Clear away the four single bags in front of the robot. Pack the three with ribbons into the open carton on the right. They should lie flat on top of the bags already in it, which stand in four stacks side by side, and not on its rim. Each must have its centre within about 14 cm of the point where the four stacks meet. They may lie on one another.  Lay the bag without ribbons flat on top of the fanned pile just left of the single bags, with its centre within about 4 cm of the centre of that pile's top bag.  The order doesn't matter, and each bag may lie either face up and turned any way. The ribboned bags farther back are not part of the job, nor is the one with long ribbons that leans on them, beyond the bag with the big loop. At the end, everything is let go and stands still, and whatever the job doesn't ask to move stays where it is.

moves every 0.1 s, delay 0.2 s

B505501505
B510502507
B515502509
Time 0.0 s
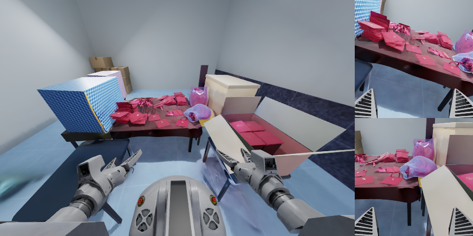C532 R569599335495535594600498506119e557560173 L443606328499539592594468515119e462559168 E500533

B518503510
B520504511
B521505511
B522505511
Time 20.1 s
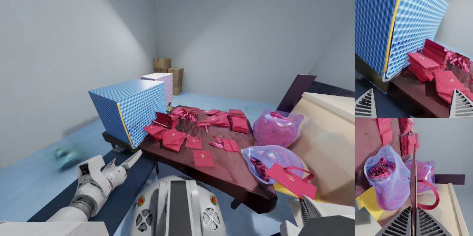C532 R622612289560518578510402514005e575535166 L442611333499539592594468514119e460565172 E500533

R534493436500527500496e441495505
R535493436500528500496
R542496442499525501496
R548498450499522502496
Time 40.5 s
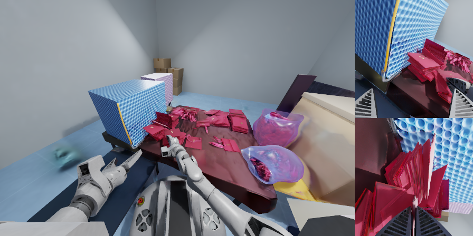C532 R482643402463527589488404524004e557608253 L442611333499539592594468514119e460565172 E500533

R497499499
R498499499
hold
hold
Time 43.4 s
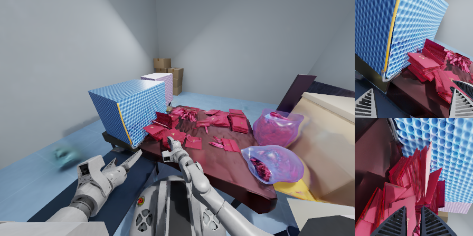C532 R487639391462527589489404525024e565608242 L442611333499539592594468514119e460565172 E500533

R564501479494506498508
R558508505492506498507
R551513527492506499500
R543511545494506499500
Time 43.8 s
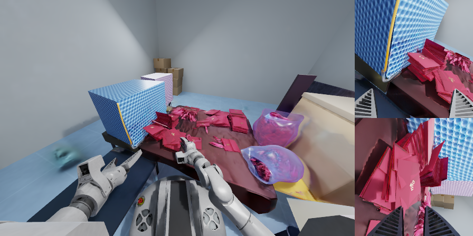C532 R513638385472534589489406533035e575607234 L442611333499539592594468514119e460565172 E500533

R537513552495505499500
R536511556495505499500
R537511557495506499500
R527514550496505500505
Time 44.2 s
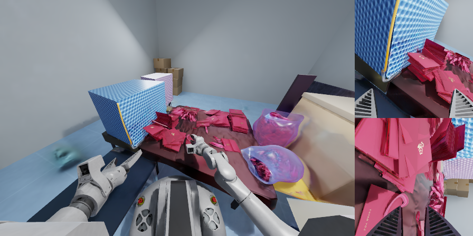C532 R532645403481544588490410543037e576607247 L442611333499539592594468514119e460565172 E500533

R518519543497503500505
R506524532
R497526524499500500500
R492516512
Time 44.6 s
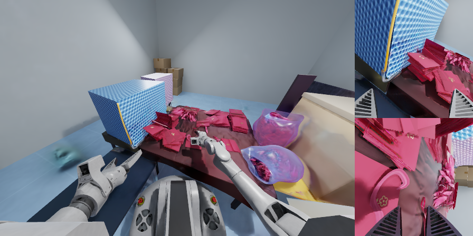C532 R543653421488549586492413549041e573606263 L442611333499539592594468514119e460565172 E500533

R494502505
R494498502
R495500501
R495500500
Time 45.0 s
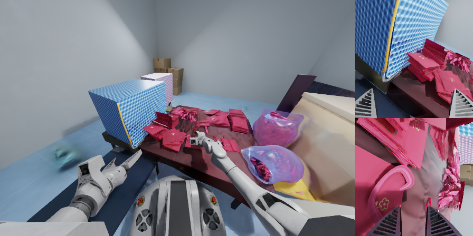C532 R543659425489550586491414550041e570605269 L442611333499539592594468514119e460565172 E500533

R494499500
R496499500
R497499500
hold
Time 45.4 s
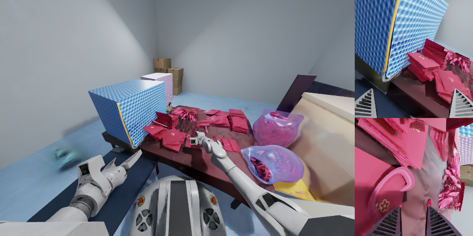C532 R543659425488550586492414550041e570605269 L442611333499539592594468514119e460565172 E500533

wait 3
R499504501
R497508502500499501500
R499510500
R501509498
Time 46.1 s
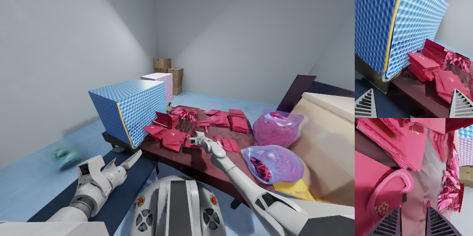C532 R541659426487550586492413549041e570605269 L442611333499539592594468514119e460565172 E500533

R502508497
R502508496
R503508492
R504507489
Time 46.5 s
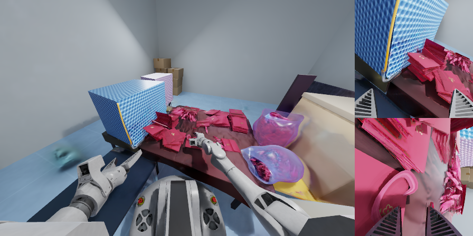C532 R541661426486549586492413549041e570605269 L442611333499539592594468514119e460565172 E500533

R507506483
R509505479
R511506474
R514506471
